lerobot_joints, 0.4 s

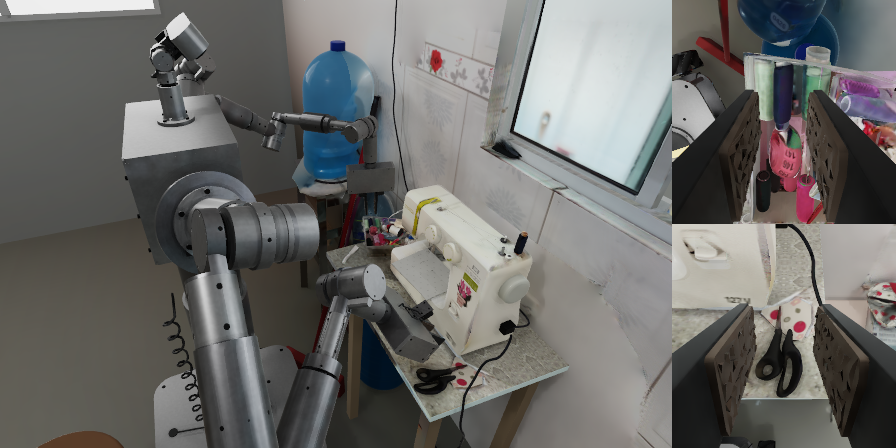R joints 80 -64 -95 -143 15 76 49, 338 -368 177, 73 0 -68, 0 -100 0, 28. L joints 38 81 -50 -86 -52 96 -135, 494 220 93, 6 -2 -100, 95 -31 6, 22. Camera -45 -804 821, 31 77 -56, 93 -38 0
{"right_j1.pos": 80.4, "right_j2.pos": -63.6, "right_j3.pos": -95.0, "right_j4.pos": -142.8, "right_j5.pos": 14.5, "right_j6.pos": 76.2, "right_j7.pos": 49.4, "right_grip.pos": 35, "left_j1.pos": 37.9, "left_j2.pos": 81.2, "left_j3.pos": -49.6, "left_j4.pos": -86.1, "left_j5.pos": -52.1, "left_j6.pos": 96.1, "left_j7.pos": -134.6, "left_grip.pos": 29}

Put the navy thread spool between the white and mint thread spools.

{"right_j1.pos": 80.4, "right_j2.pos": -63.6, "right_j3.pos": -95.0, "right_j4.pos": -142.8, "right_j5.pos": 14.5, "right_j6.pos": 76.2, "right_j7.pos": 49.4, "right_grip.pos": 35, "left_j1.pos": 38.7, "left_j2.pos": 81.9, "left_j3.pos": -48.6, "left_j4.pos": -85.1, "left_j5.pos": -51.2, "left_j6.pos": 94.4, "left_j7.pos": -134.3, "left_grip.pos": 28}
